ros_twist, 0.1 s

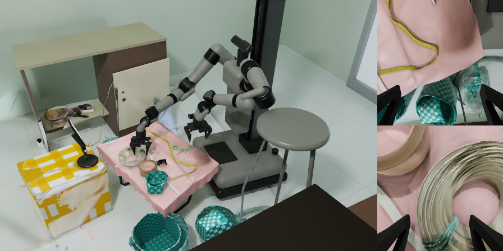R 590 21 42, 15 30 -94, 91 -42 1, 67. L 305 171 178, 1 -1 -100, -100 2 -1, 89. Camera 833 1501 1242, -28 -78 -56, -94 34 0

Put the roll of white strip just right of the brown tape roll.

right_twist: {linear: {x: 0.009, y: 0.017, z: -0.048}, angular: {x: 0.00, y: 0.00, z: 0.00}}
right_gripper: {position: 0.068}
left_twist: {linear: {x: 0.000, y: 0.000, z: 0.000}, angular: {x: 0.00, y: 0.00, z: 0.00}}
left_gripper: {position: 0.089}
